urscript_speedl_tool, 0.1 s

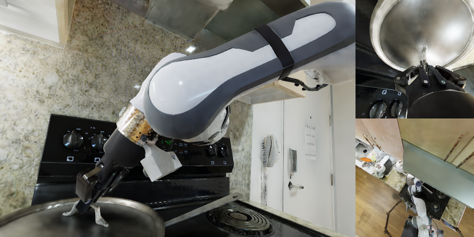R -170 134 362, -50 86 13, -26 -1 -97, 11. Camera 293, -1 -15 99, 100 -9 0

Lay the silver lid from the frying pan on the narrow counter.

speedl(in_tool([-0.007, -0.007, -0.035, 0.00, 0.00, 0.00]), a=5)
rq_move(255)
